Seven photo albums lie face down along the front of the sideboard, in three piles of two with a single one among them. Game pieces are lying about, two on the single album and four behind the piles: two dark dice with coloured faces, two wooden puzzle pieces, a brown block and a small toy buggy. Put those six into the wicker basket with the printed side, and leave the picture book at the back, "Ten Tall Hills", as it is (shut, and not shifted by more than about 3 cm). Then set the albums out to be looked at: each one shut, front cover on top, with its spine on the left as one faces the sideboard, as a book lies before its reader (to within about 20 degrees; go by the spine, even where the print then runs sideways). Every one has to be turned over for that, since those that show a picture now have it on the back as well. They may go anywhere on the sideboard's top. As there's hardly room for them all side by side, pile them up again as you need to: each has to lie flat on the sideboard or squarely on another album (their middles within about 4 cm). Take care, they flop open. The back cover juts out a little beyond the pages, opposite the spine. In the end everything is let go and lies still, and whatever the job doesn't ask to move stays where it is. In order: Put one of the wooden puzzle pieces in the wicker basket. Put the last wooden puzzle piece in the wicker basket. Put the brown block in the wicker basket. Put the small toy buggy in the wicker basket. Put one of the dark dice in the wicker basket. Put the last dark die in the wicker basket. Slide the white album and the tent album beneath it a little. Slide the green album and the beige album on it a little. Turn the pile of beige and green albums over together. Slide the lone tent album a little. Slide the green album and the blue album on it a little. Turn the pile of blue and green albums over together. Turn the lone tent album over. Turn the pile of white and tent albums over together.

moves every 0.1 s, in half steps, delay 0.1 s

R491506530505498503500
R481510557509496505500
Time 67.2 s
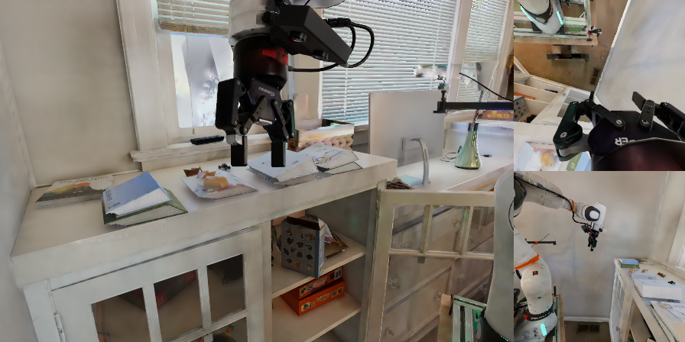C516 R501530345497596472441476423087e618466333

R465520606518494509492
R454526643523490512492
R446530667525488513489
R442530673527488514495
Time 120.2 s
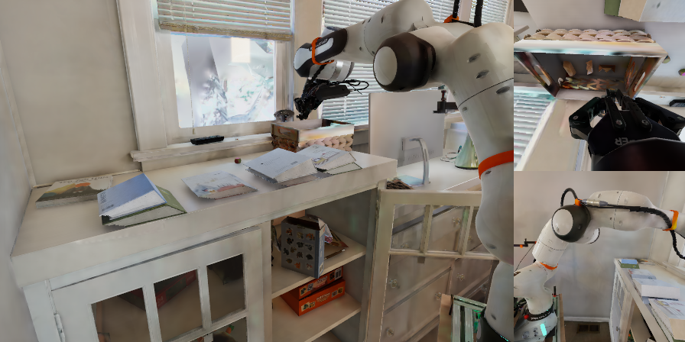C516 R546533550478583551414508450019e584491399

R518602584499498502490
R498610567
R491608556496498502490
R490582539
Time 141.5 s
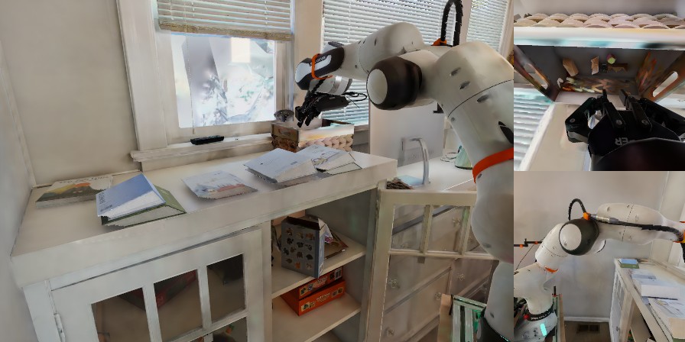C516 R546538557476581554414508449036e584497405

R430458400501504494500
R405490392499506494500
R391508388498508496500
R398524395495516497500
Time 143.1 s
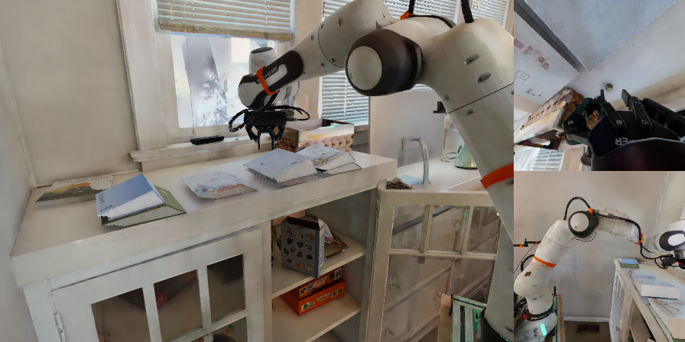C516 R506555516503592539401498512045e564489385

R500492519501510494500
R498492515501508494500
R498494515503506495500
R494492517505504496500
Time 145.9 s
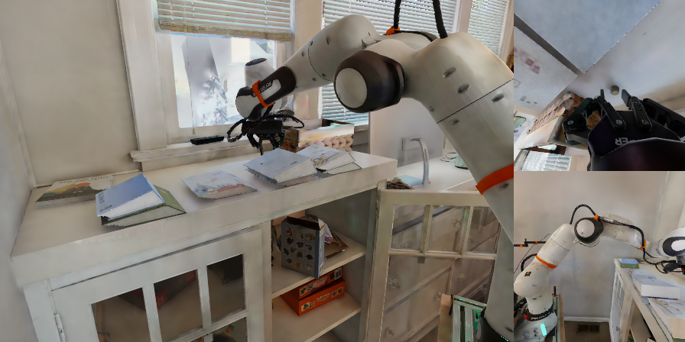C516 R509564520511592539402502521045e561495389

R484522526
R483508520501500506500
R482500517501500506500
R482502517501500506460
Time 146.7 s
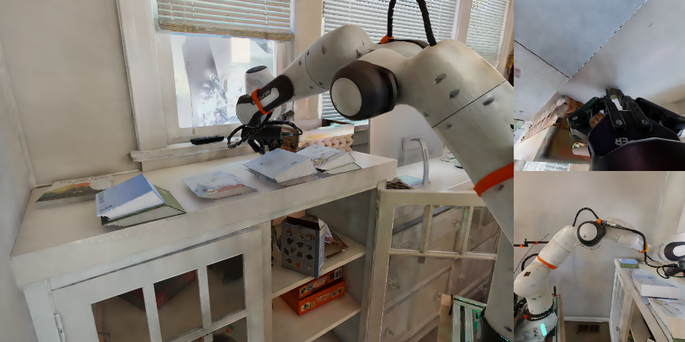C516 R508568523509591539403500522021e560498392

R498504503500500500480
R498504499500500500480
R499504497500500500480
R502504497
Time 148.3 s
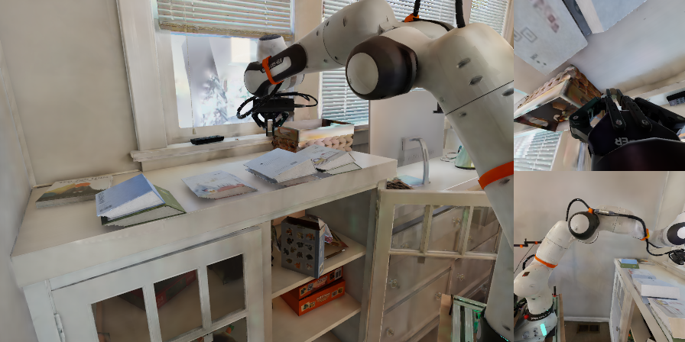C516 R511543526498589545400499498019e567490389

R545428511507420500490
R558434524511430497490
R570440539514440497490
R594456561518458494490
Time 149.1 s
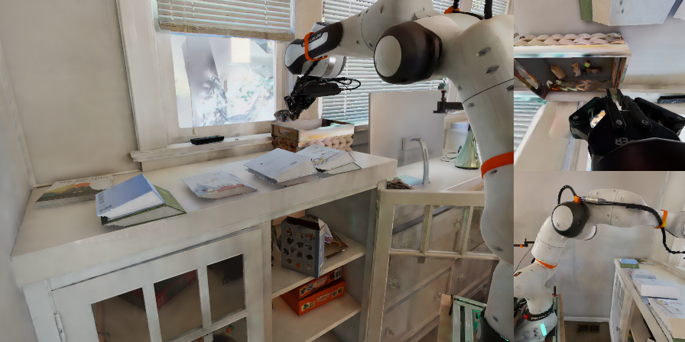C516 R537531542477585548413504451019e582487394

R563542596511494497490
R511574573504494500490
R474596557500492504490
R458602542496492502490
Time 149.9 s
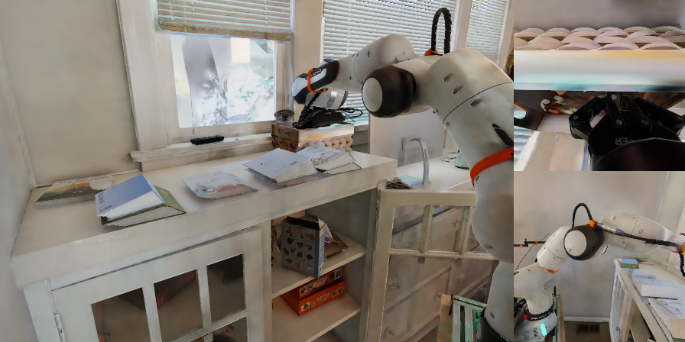C516 R543558557475585546414502450019e583503409

R497494512
R497484508504494498490
R497484505504494498490
R497484505504494498490
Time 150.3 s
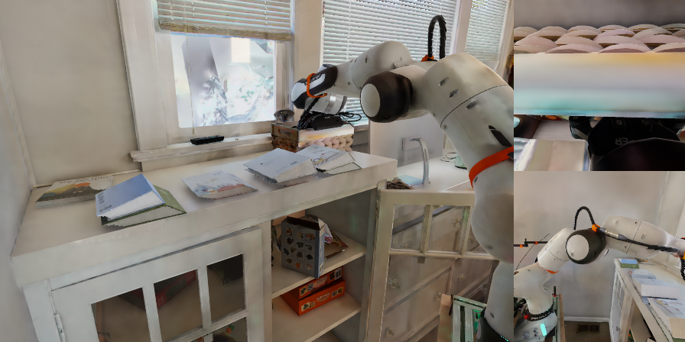C516 R543561558475585546413502450019e583505410

R497484505
R498486503
R499492502
hold
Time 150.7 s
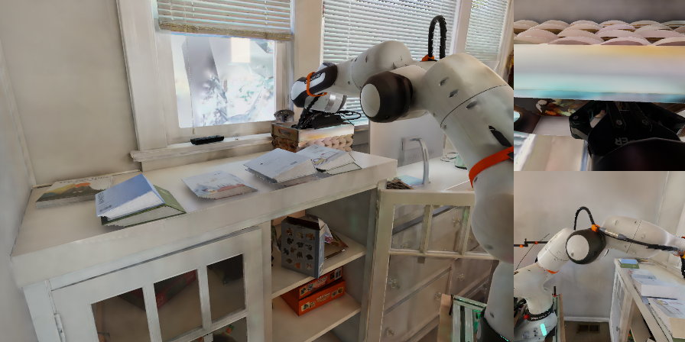C516 R542559558475585547414503448019e583505410

hold
hold
hold
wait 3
R501500498498500499516
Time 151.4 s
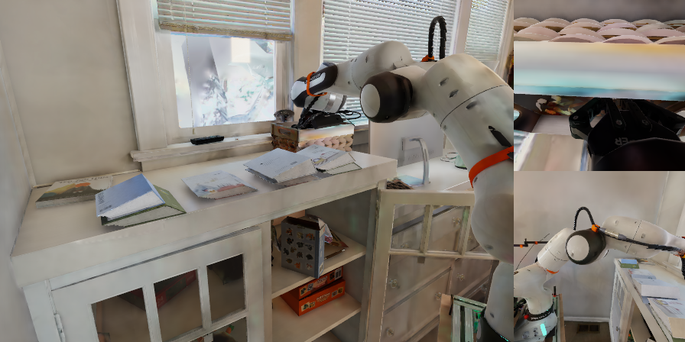C516 R542559559475584547415503448019e583505410

R501500498498500499516
R501500498498502499516
R500500500498502499509
hold
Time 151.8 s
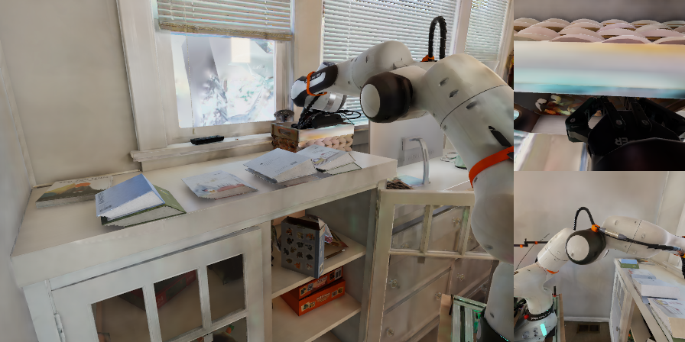C516 R542559558474585547415503448035e583505410

hold
hold
hold
hold
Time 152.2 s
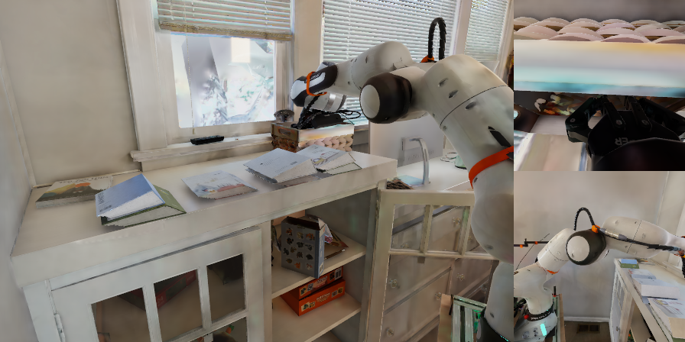C516 R542559558475585546415503447035e583506411

hold
hold
R512468496503502499500
R520436491507502497500
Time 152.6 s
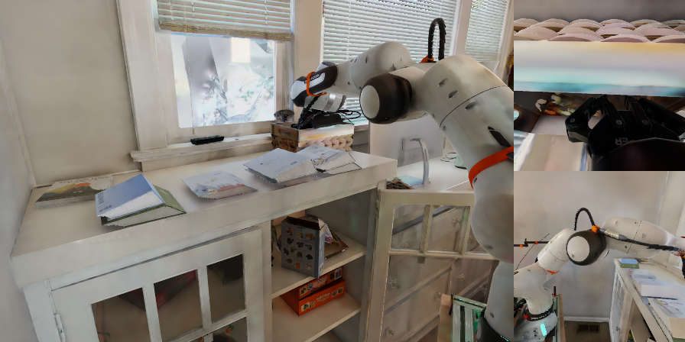C516 R542559559475585546415503448035e583505410

R529390480510502495500
R533354466513502494500
R512356439512502496500
R490376417508500495500
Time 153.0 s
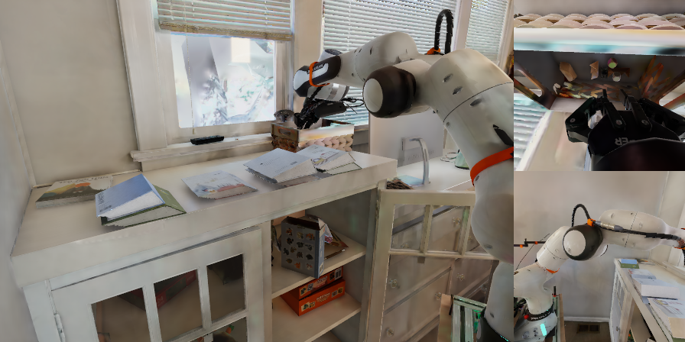C516 R546544560478582553414509450035e583501408

R450424387
R420462366
R395496350
R386514342496502500500
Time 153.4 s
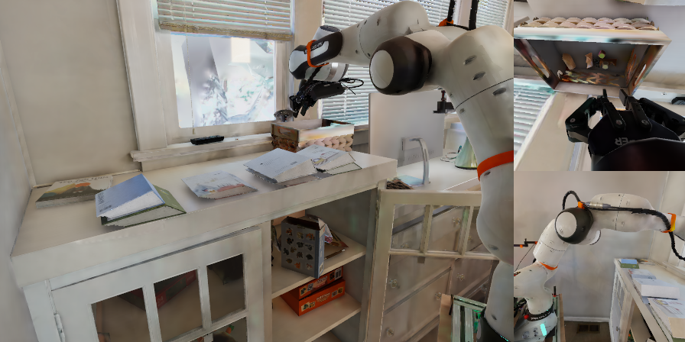C516 R538529548480581555414512450035e582490397

R388530335484502495500
R398540331474504493500
R411554328458506488510
R422562330444506484510
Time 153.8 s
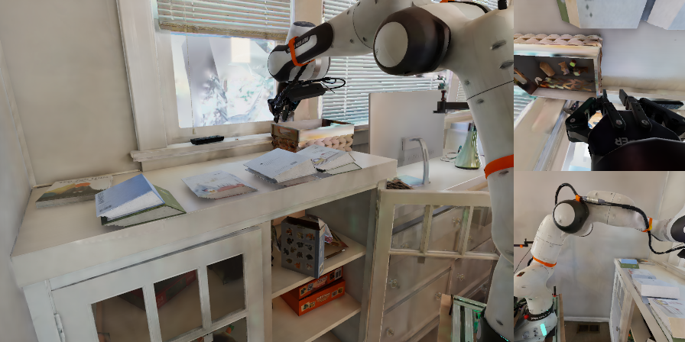C516 R518533527483586548414511450036e577482386

R429566336436508482514
R428566350433508480507
R436554390446506485508
R440546425457504490500
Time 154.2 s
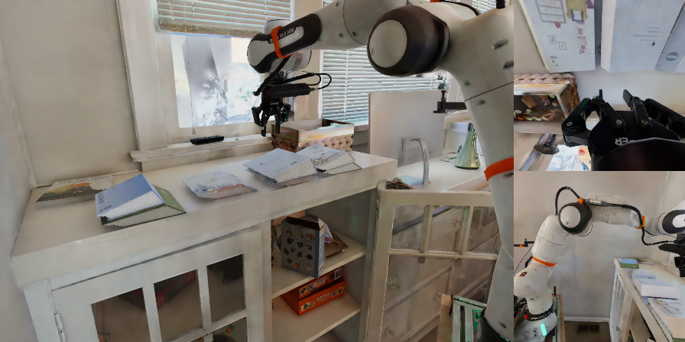C516 R509542501495598518412504452052e573484385

R456532465474502496500
R466516486487500502500
R474506496494498506500
R480498495496498507500
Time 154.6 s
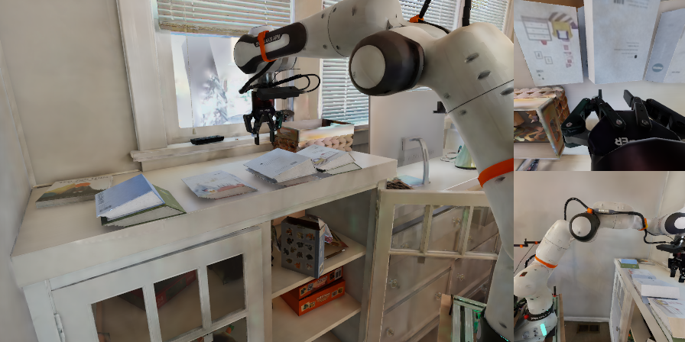C516 R505547495502600505411504454054e567490390

R484496492495498509500
R485498491495498509500
R488500493496498507500
R491504495
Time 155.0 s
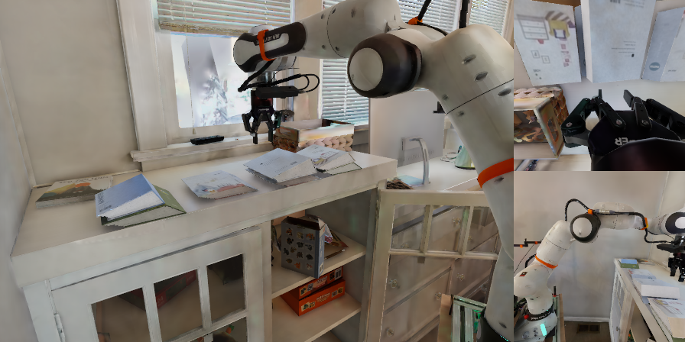C516 R503546495499600504411501454054e567491390

R495504497
R497502498
hold
hold
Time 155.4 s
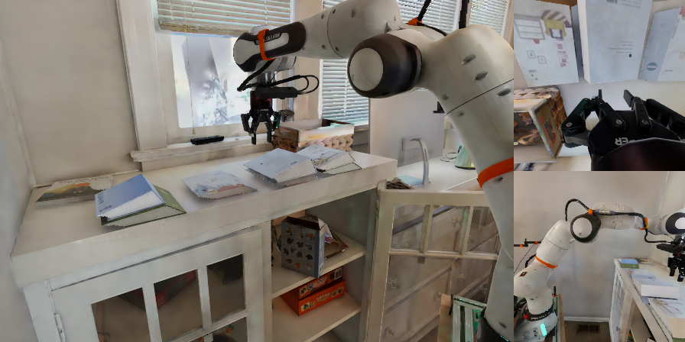C516 R502547494498600503411500454054e567491391

hold
hold
hold
hold
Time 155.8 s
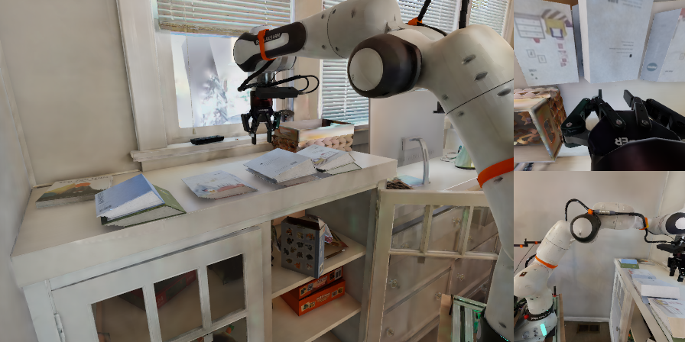C516 R502547494498600503412500453054e567491391

hold
R498528503
R497554508
R494592513
R491620518
R492618516
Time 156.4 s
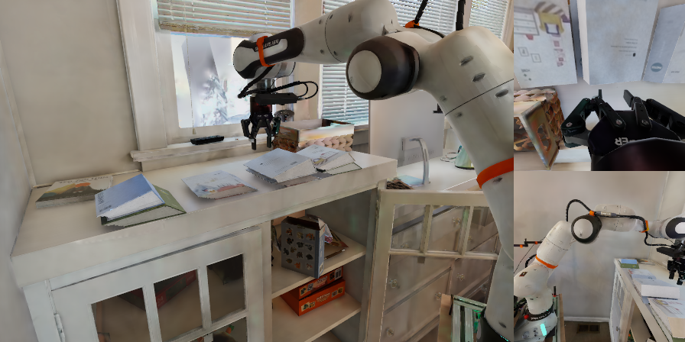C516 R502554495498600502412500453054e566492391

R494602513
R496562507
R498528503
R508504484500502500500
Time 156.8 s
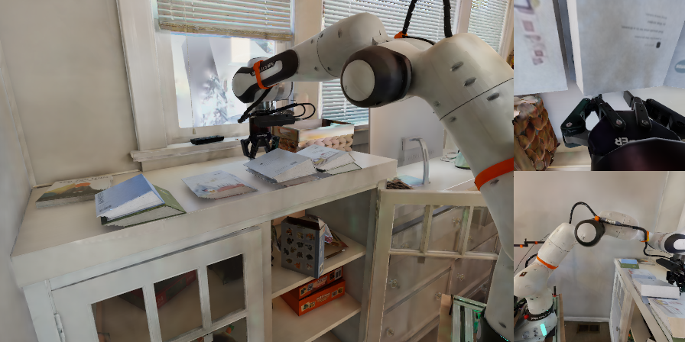C516 R501569497499600502412500453054e565495393

R518496467497504498500
R533494438490508496500
R549492413485510493500
R557490392482514491500
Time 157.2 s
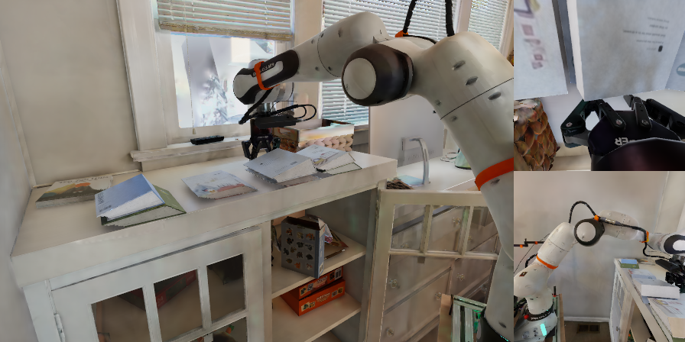C516 R503570495500600499411500454054e565494392

R562488381480516490500
R550492399486514492500
R537496424491512492500
R528498447496508495500
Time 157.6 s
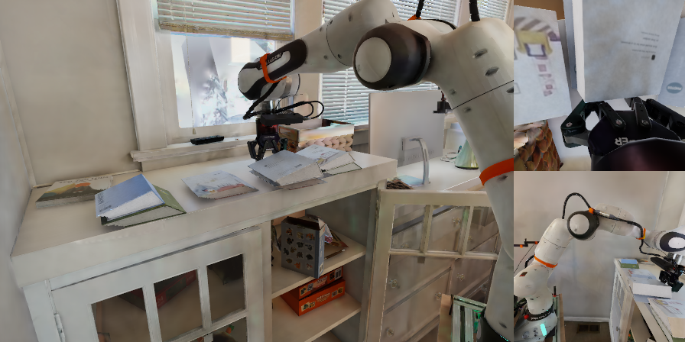C516 R508568485502600492410498457054e569488388

R521500462497508493500
R519502469499506494500
R517502473499506494500
R507498500509504489488
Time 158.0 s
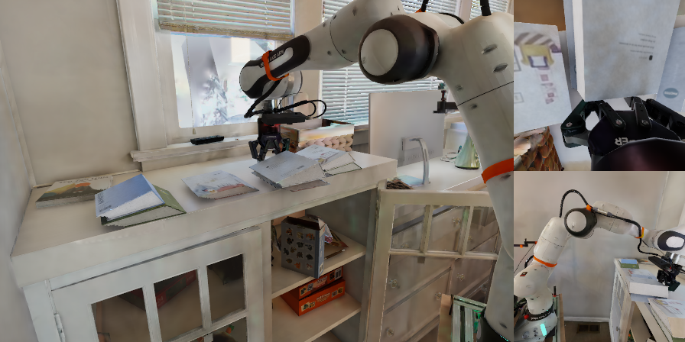C516 R509568482502600490409498458054e570486386

R497494528521502485488
R481490573535500477471
R468488609547496473480
R479490628551494468469
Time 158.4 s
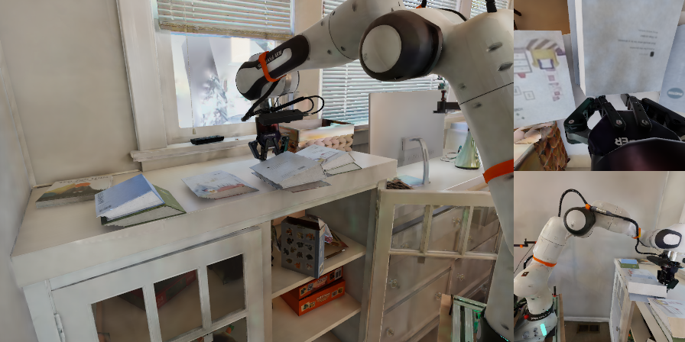C516 R510565484510599500409509459036e568485384

R493500637547492466479
R525510631539490460483
R551516623532490459493
R566518614527488460491
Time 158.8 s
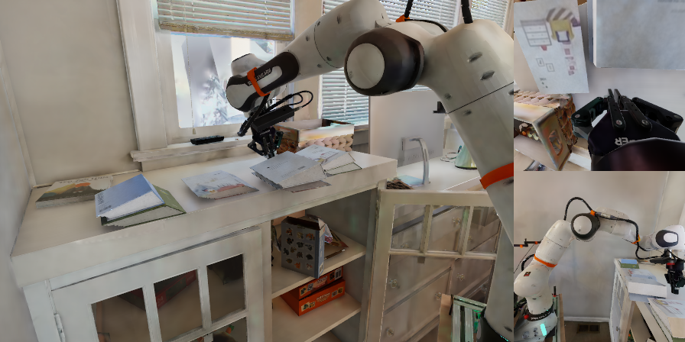C516 R513564498527594520414533461007e563490385

R570516604524488461500
R554514583517488468495
R534510566513488475500
R511508547508488484500
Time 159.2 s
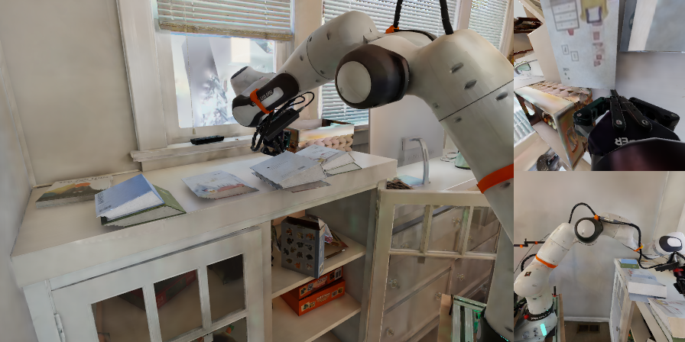C516 R525565509543585530423552463001e560494388

R496504537506490490500
R488504530504490493500
R487504529503490495500
R488506528502490497500
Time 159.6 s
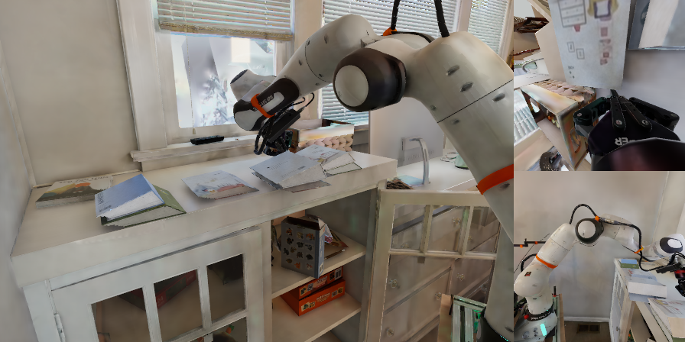C516 R527565511546583532425555464000e559495388

R489506529502490497500
R491508525502492497500
R494506517
R495504511
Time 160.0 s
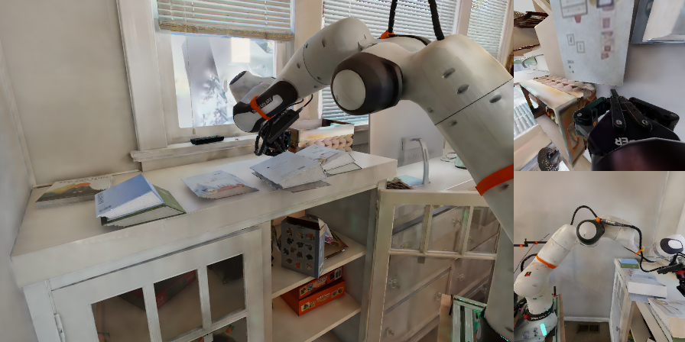C516 R525566513546582534427557462000e559496389

R499500506
hold
R503496499
R504498498
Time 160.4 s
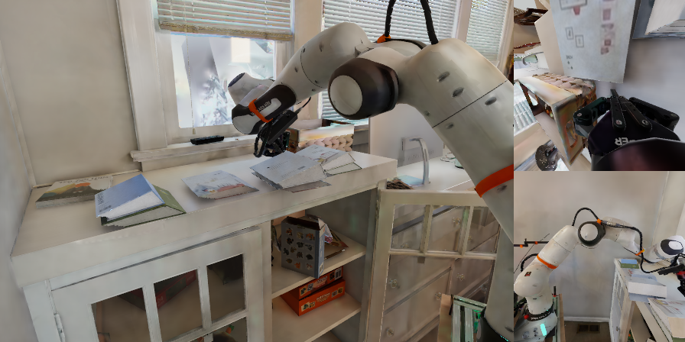C516 R525566515546582535428557461000e558498390

R503500495
R503502495
R501502494
R501502494
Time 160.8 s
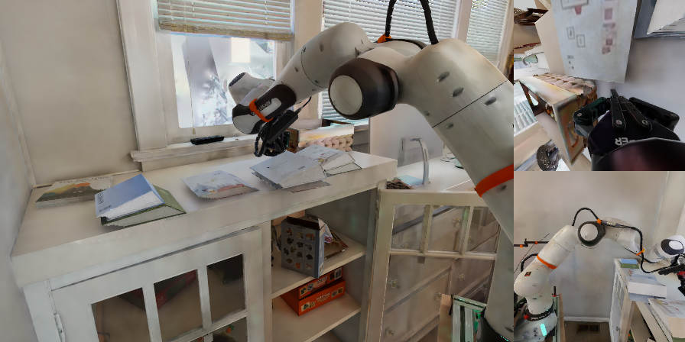C516 R525566515546582535428557461000e558498390

R500502493
R500502493
R512502496
R525504497
R544504494
R556502493
R561500474
R559498454
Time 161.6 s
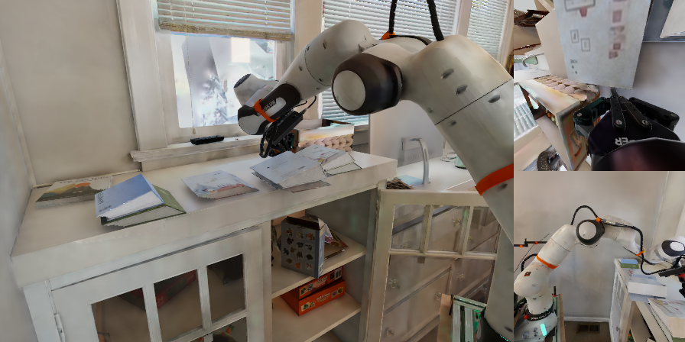C516 R530567516546582534428557462000e560495389

R567496449
R574496449
R593496452497490505500
R607498456494480510500
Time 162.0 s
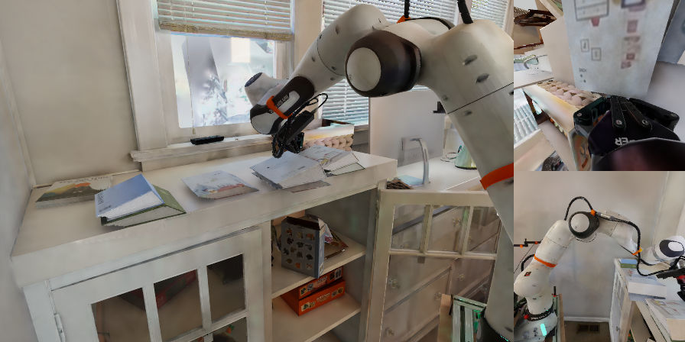C516 R539567512545582535428557460000e566488385

R602498457493474512500
R595498457490472513500
R566498461492480509500
R539500468494488506500
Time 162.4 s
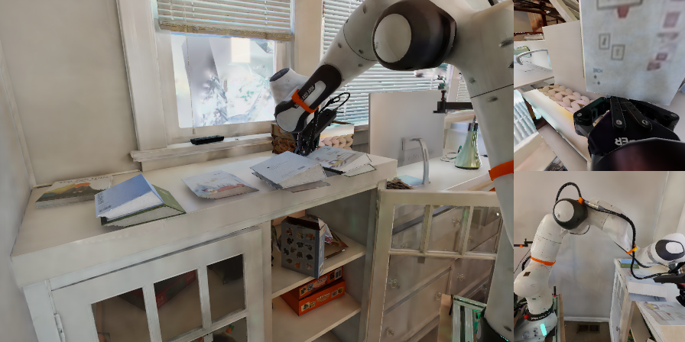C516 R551566510537585538431552450000e575479380

R519502477496494502500
R509504485
R507504488
R508502491
